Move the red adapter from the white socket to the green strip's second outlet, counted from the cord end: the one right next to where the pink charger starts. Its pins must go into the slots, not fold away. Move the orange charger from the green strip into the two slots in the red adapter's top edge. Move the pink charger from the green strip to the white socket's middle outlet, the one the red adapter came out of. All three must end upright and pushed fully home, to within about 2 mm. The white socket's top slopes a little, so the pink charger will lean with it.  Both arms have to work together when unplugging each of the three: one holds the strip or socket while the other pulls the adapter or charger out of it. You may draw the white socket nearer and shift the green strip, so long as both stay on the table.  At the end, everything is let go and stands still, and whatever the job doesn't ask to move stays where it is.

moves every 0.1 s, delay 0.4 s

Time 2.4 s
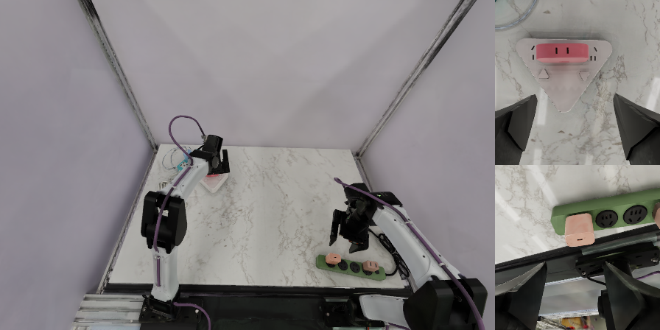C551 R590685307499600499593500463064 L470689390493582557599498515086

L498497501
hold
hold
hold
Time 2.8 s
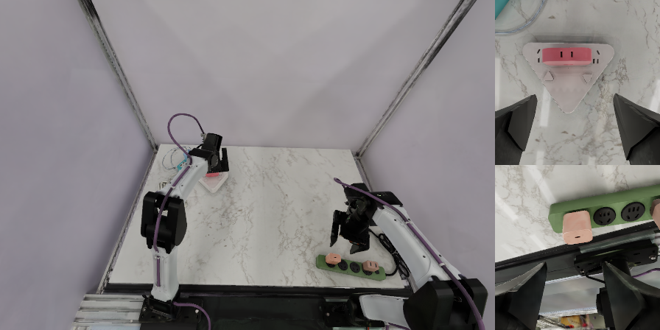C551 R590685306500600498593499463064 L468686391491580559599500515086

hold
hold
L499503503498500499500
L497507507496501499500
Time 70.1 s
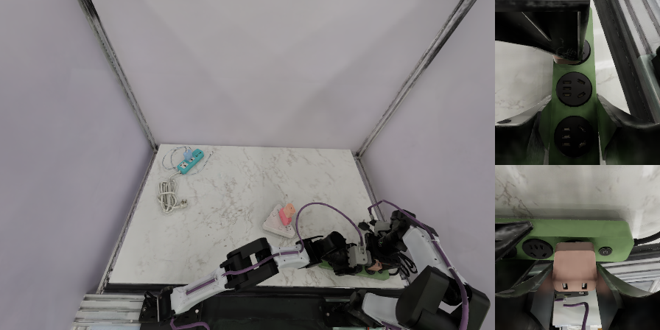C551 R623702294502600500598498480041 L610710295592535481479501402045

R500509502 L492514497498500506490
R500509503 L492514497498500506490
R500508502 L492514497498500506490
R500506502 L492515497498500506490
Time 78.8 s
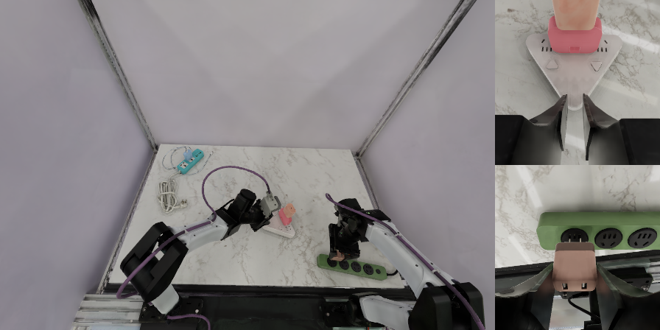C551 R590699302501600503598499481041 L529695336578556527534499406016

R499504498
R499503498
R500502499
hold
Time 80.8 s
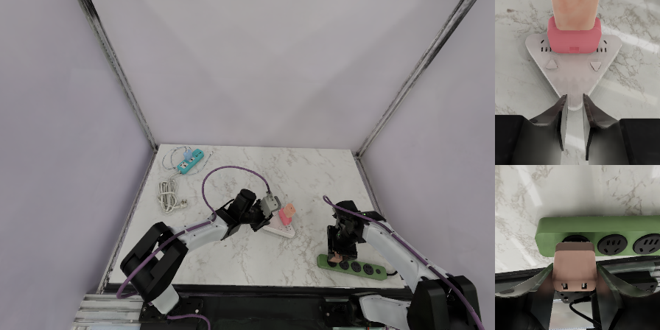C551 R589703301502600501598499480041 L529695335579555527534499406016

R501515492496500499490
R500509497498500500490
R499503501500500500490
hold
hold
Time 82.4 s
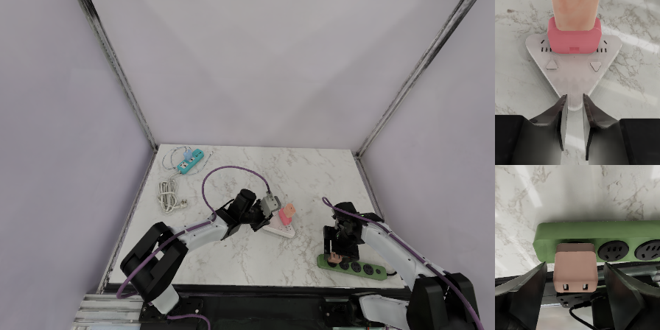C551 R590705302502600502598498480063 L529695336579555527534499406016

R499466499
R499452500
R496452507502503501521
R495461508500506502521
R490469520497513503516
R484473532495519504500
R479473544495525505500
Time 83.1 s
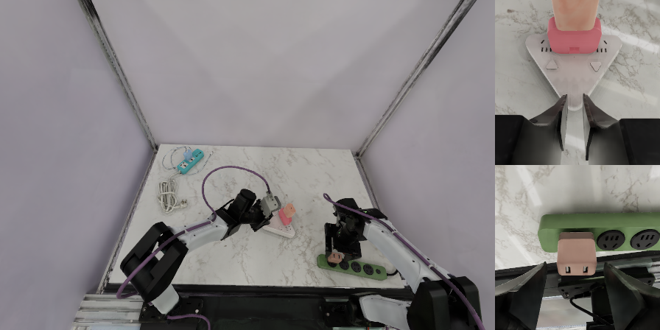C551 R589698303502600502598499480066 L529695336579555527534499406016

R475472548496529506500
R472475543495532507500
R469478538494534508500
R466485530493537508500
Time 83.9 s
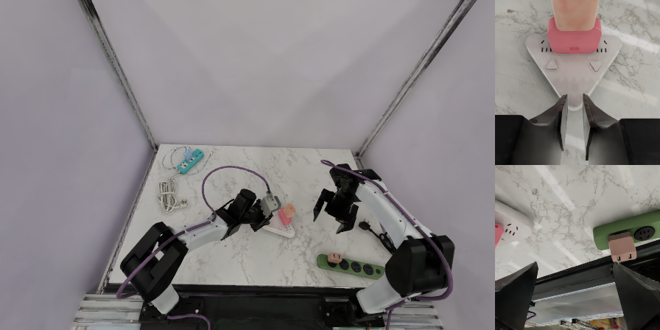C551 R582685326498600499585501447084 L529695336579555527534499406016

R455491522495536508500
R453490517496528507500
R453490513496522506500
R461490511498516505500
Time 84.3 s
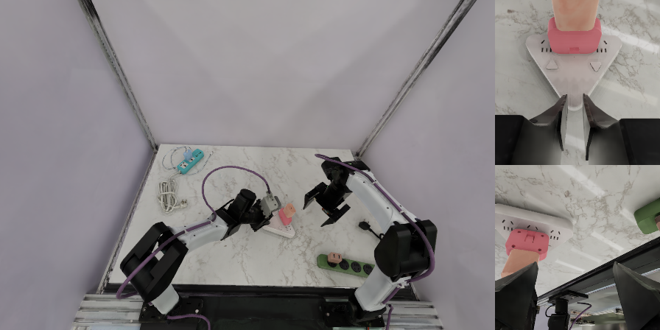C551 R571684336491599495557501418084 L529695336579555527534499406016

R469490508498512505500
R482491504498509504500
R490491504499506503500
R495491502500504503500
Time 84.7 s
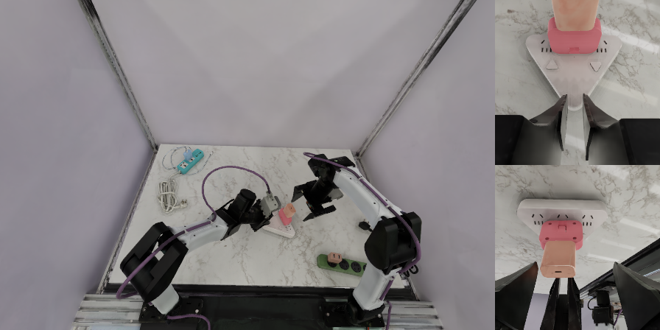C551 R558684341486599495536500407084 L529695336579555527534499406016

R496492501500502503500
R496492501500501503500
R496492500
R496492500
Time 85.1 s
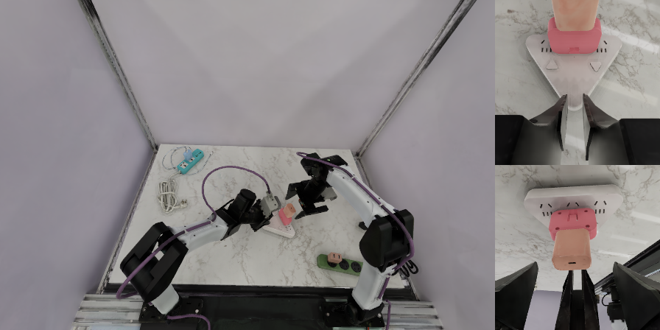C551 R553684342485599495528500404084 L529695336579555527534499406016

R498494500
R499496499
R500498498
hold
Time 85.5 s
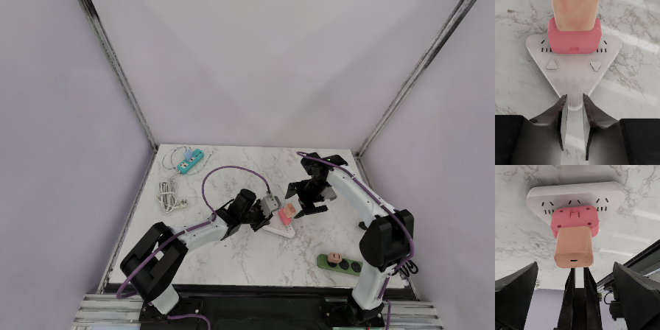C551 R552683343483599496527500404084 L529695336579555527534499406016

hold
hold
hold
R500504500500497500500 L507504503
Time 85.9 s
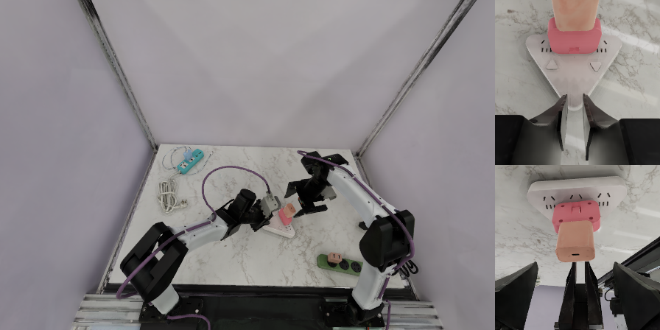C551 R551682343482598496527501404084 L529695336579555527534499406016

R499507499501494501500 L513507506
R497515499501491501500 L523514511
R495523499502489501500 L530525513
R493535498501491501500 L529535509497499503500
R491544498501493501500 L524537506497498503500
R490548499501495501500 L514530504498497503500
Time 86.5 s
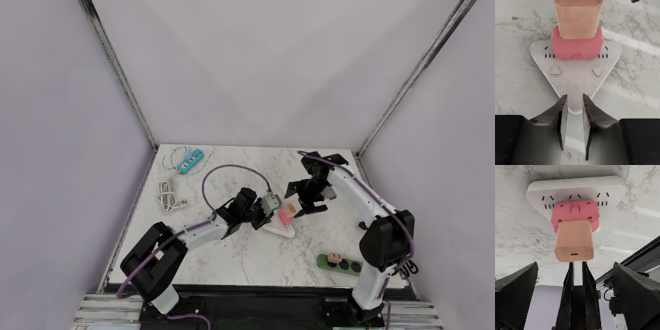C551 R551682343482598495527500404084 L530693337579554528534500406016

R489549502502496501500 L507524504498497502500
R490540504502497501500 L502522502497497503500
R491532505503497501500 L499522499496498503500
R494521504503498501500 L497524497496498504500
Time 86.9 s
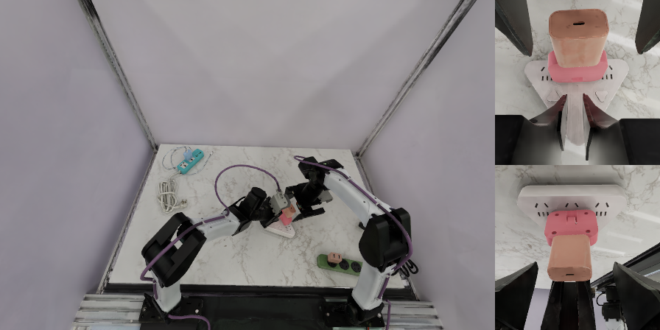C551 R550690341482598494533500406084 L539699340580553527532500405016

R497514503 L496525496495498505500
R498511501 L496524496495498505500
R499509500 L496524496495498505500
R500509498 L496523496495498505500
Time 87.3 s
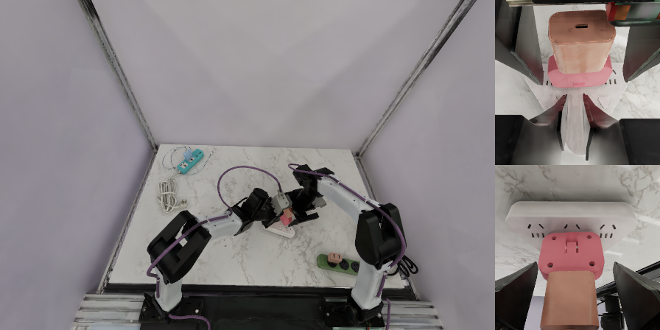C551 R548699341482598494535500406084 L541700341580553528532501405016

R500509497 L496522496495498504500
R500508497 L496522496496498504500
R500506498 L496520496496498504500
R500504500 L497514496497498503500
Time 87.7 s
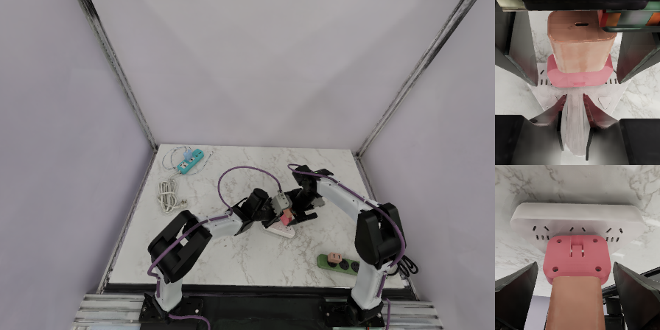C551 R547701342481598496535503406084 L541701341580554527532500405016

L497509496498499502500
L497509496498499502500
L497509496498500502500
L497508496498500502500
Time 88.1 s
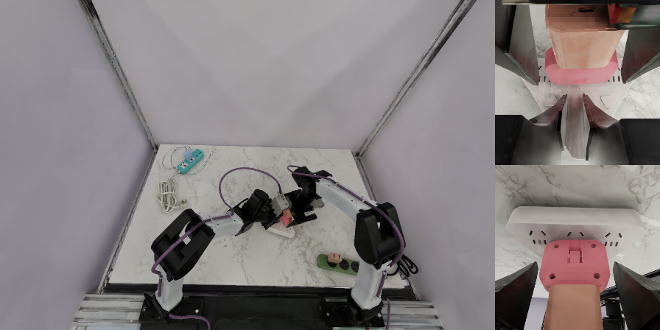C551 R547703342481598495535503406084 L540704341579556527533499406016

L496508495498500502500
L496508495498500502500
L496508495498500502500
L496508495497500503500
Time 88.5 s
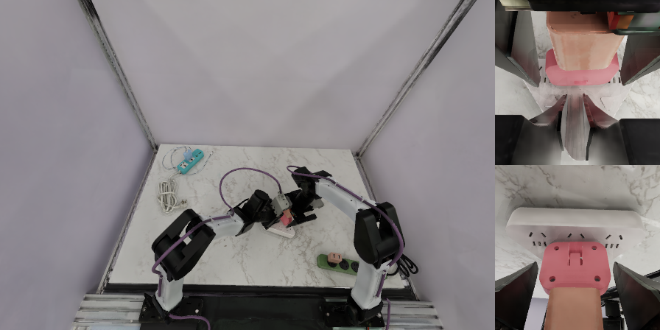C551 R547703342481598495536503407084 L541704341578555528534499406016

L496508495497500503500
L496507496497500503500
R500500499499500500460 L494510495496500503500
R500500499499500500460 L493513493496500504500
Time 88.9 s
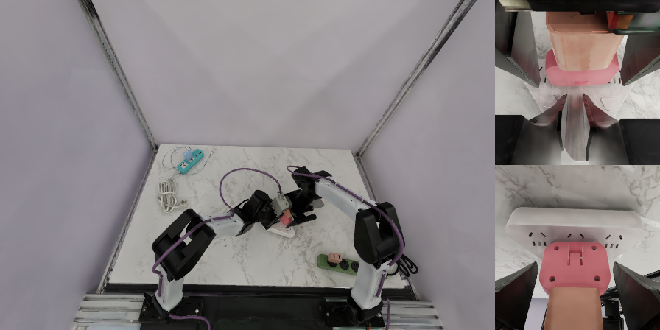C551 R547703342481598495536503407084 L541704341578555529534500406016

R500499499500500500460 L493513493496500504500
R500499500500500500460 L493513493496500504500
R501495500500500500460 L493513493496500504500
R502490500500500500460 L493513493496500504500
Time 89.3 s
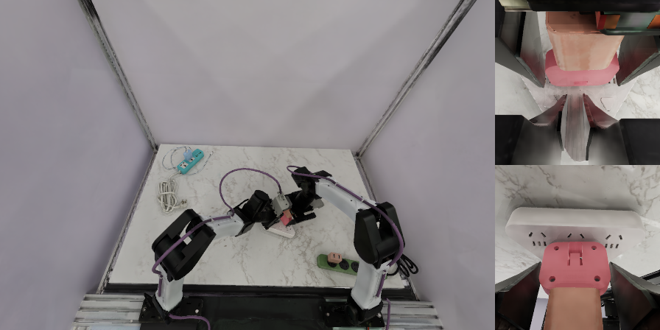C551 R547703342481598495536503407069 L541704341578555529534500406016

R503484500 L494512494496500504500
R504478501 L494512494496500504500
R505472501 L494512494496500504500
R505467502 L493512495496500504500
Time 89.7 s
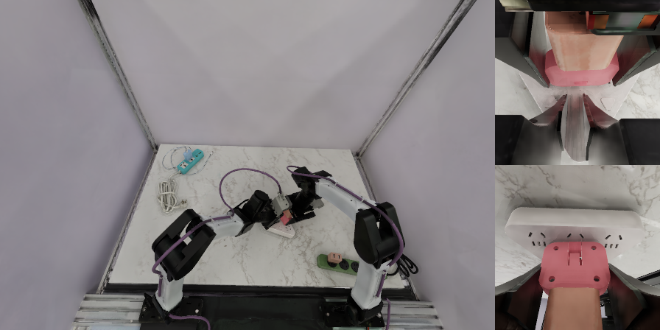C551 R547703342481598495536503407065 L541704341579555529534500406016

R502469504 L492513496496499504500
R501471504502500502490 L491513497496499505500
R499473504503500503490 L490515497496499506500
R499475504503500504490 L489515497496499506500
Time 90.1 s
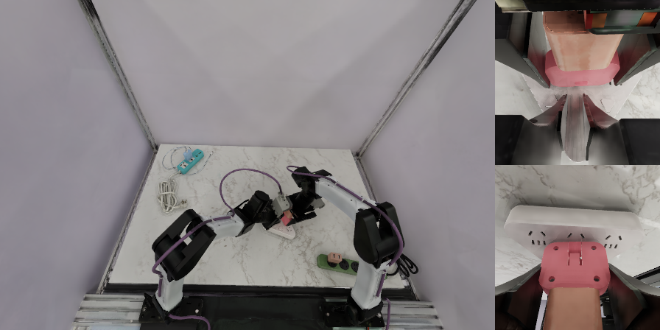C551 R548702341483598493537500407065 L542704341579554528533499406016

R499475504503500504490 L489515497496499506500
R499475504503500504490 L489515497496499506500
R498476504503500504490 L489516497497499507500
R498481503503500504490 L490514498497499506500
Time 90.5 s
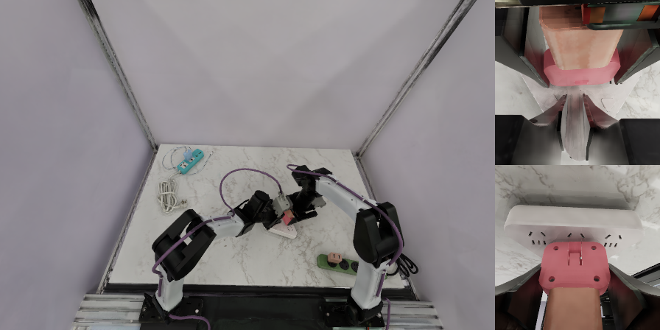C551 R549701341484598492537498407065 L542703340580553527533499406016

R500493500 L491512499498499505500
R501503500 L491512498498499505500
R501509501 L491512498498499505500
R501509501 L491512498498499505500
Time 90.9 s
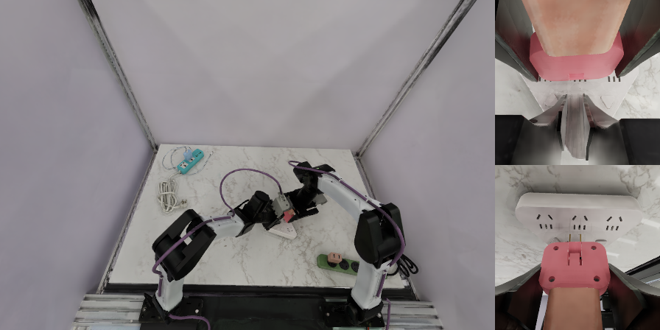C551 R548695342482598494537501407065 L542704340580554527533498406016

R501509501 L491512498498499505500
R501509501 L491512498498499505500
R501508501 L491512498498499505500
R501506501 L491512498498499505500
R501505501 L491512498498499505500
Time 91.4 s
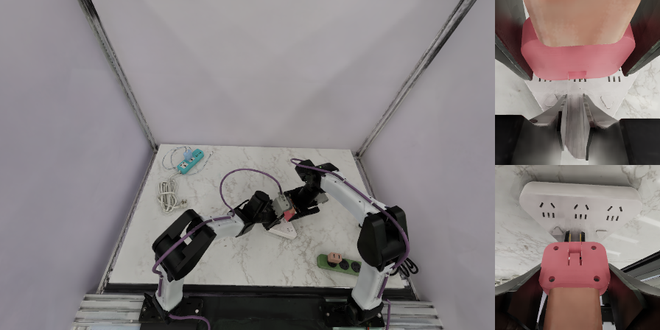C551 R548693341480598495537503407065 L542704340580554527533498406016

R501504500 L491512498498499505500
R501504500 L490512498498499505500
R501504500 L491512498498499505500
R508498502 L494504501500499503500
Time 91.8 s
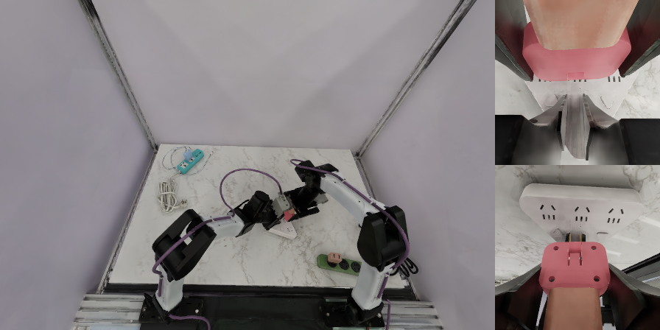C551 R548694342480598495537503407065 L542704340580554527533498406016

R515490505 L498495505502499501500
R527483505501495499490 L500489507503499499500
R536476504502489498490 L503483509505500497500
R542475498504478497490 L503484509505500497500
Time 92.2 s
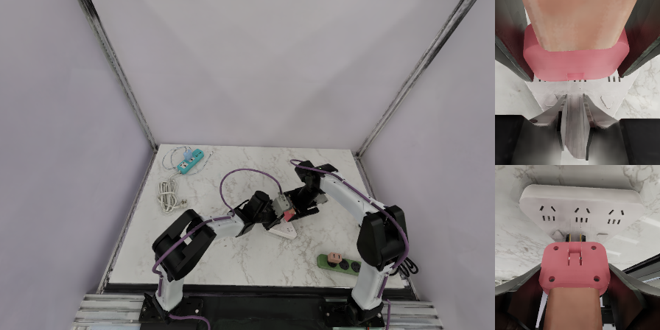C551 R548694342480598495537503407065 L542704340580554527533498406016

R546477491505469495490 L502484509505500498500
R550481482506463495490 L502485508504500498500
R553481477506461494490 L502485508504500498500
R557482471508461495490 L502485508504500498500
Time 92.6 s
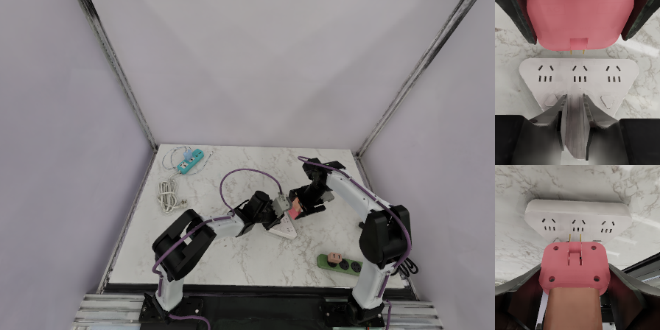C551 R556692344481598495539502408065 L542704340580554527533498406016

R561484464508463495490 L502485508505499498500
R563489459507464495490 L502485508504499498500
R563493461508466495490 L502485508504500498500
R562497464508466494490 L502485508504500498500
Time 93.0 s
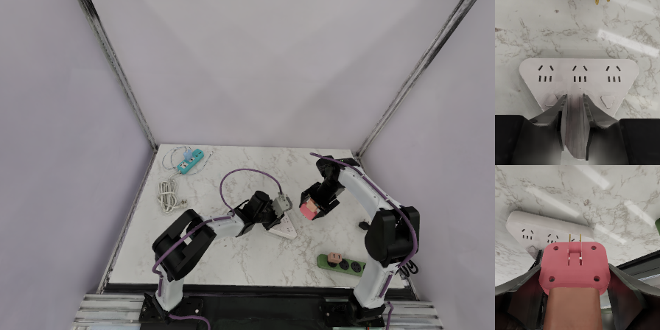C551 R571691341486599493563503423065 L542704340580554527533498406016

R562500465508466494490 L503486506504500497500
R558500465509467494490 L500477503503500498500
R554501464509469495490 L497468501502500498500
R537501459508475496490 L482460494502500499500
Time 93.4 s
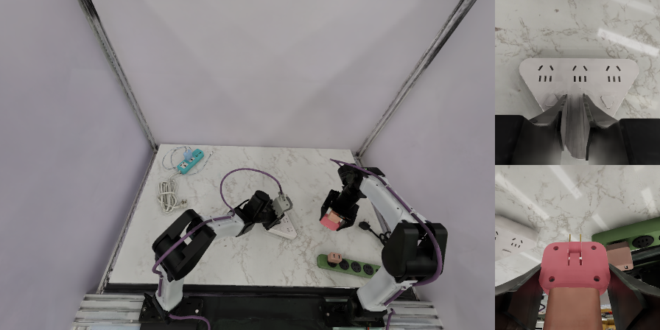C551 R589690328491599493582503444065 L542704340579555527533498406016

R522502457507480496490 L470453491503500497500
R508503458505486497490 L458456488504501496500
R502504460505490498490 L449468482503502496500
R504506474504494498490 L468482475501508493500
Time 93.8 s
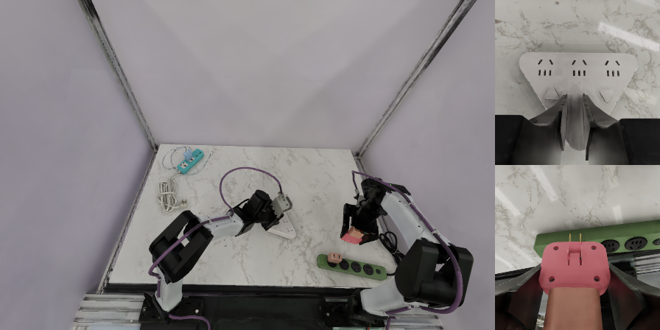C551 R606692314495600495594503465065 L539703339577558526534498406016

R506510485503496498490 L490490471501513491500
R506506497503497498490 L522492464501522485500
R505503502503497498490 L540491460502527481500
R504499504503498498490 L555486456504532476500
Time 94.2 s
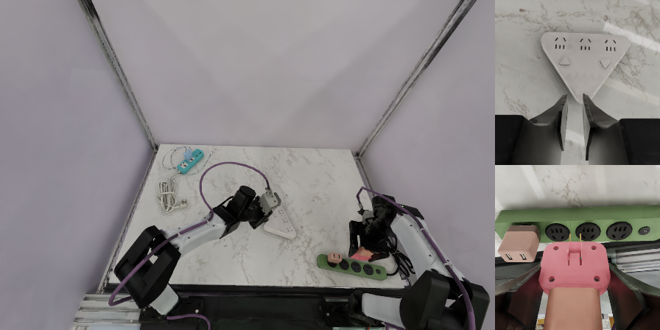C551 R609694299497600497597502476065 L525690336576557531537500407016

R503498503503498499490 L562483453506534473500
R503498502 L564486453506534472500
R502498501 L562487454505532472500
R501498501 L564492461505526472540
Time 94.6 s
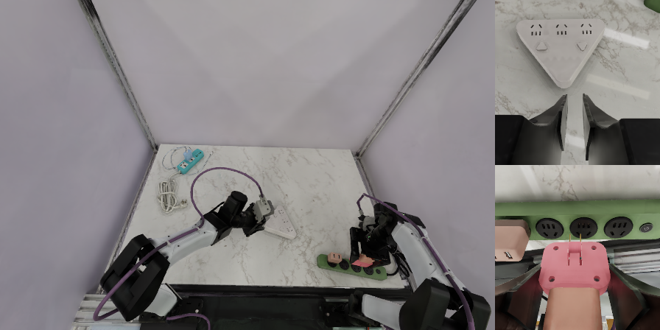C551 R609697296497600498597502477065 L525691327583553518525495403016

R501498501 L565498467503520474540
L565503476503513476540
L564503483503509477524
L559496492504505478519
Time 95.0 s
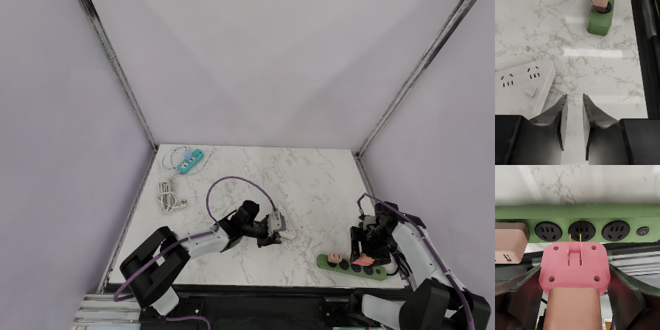C551 R610697297498600499598502478065 L541692314593537494496494400021

L551494496505502480508
L539491499505501484500
L531491499504501486500
L522487500503501488500
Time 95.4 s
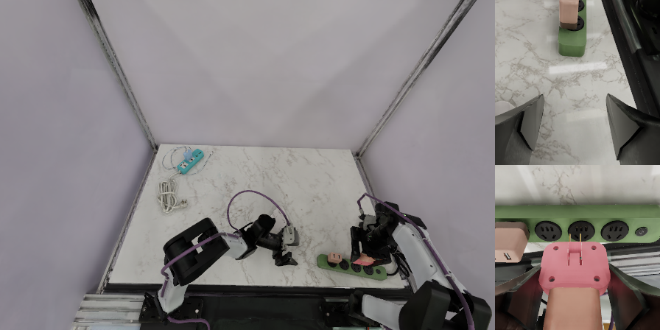C551 R610696297498600500598502479065 L555703305594528482483492402069

L516486500503501489500
L511485498502501491500
L510485497502502491500
L509486497502502492500
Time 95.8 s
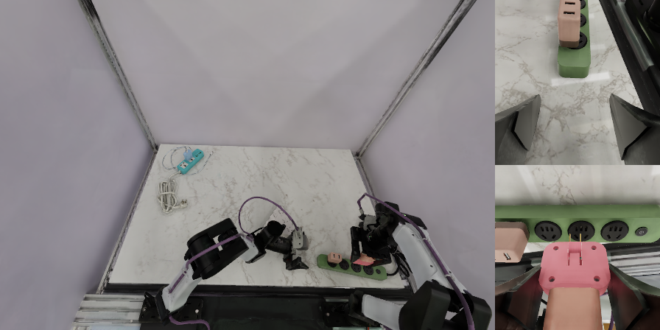C551 R610696297498600500598502479065 L566707304596521481482495402077

L509486497502502492500
L508487497502502493500
L506489497502502494500
L503491499502502495500
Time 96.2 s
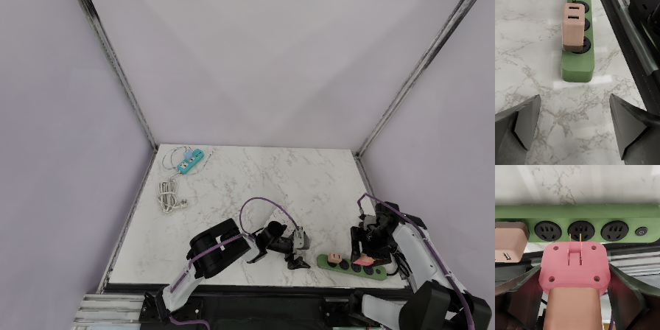C551 R610696297498600500598502479065 L568707305597519482483496402077

L502493499502501496500
L500496499
hold
hold
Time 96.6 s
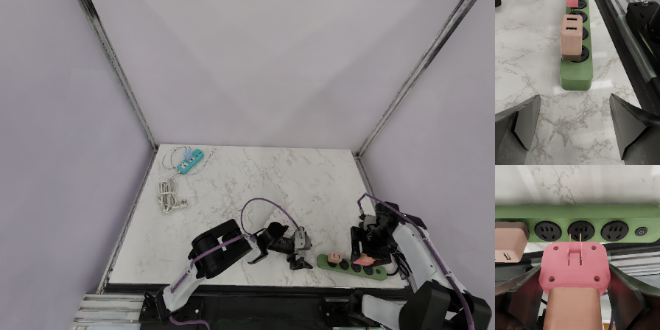C551 R610696297498600500598502479065 L570705304597515482482497402077

L499502499
L499503500
L499503500
L499503500
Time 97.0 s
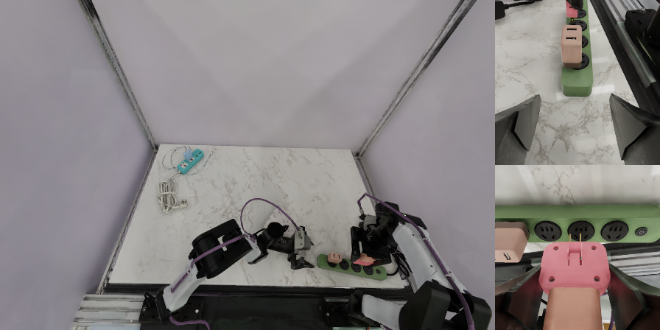C551 R610696297498600500598502479065 L570703304598512481481499402077

L499503500
L499503500
L499503500
L499503500
R502502499 L499503500
R504504498 L499503500
R506506498 L499503500
R504506497 L499502500
R502507497 L499502500
R500508497
R500507498
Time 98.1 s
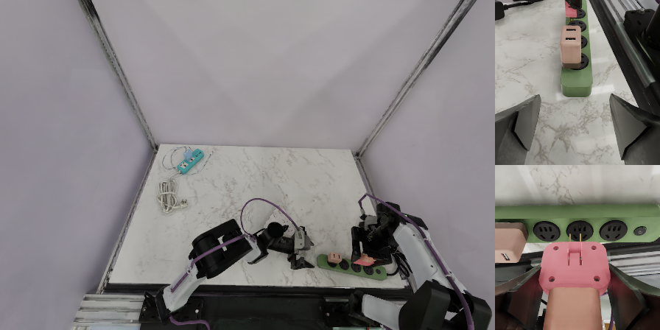C551 R611697297498600500598502478065 L570703304597512481481499402077

R500506498
R500505498
R500505497
R499505497
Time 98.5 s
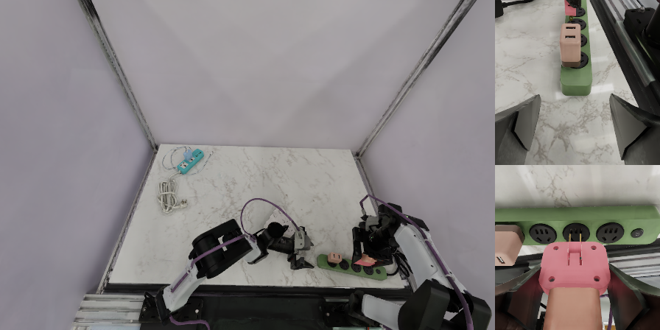C551 R612697297498600501597502478065 L570703304597512481481499402077

R499504497
R499502498
hold
hold
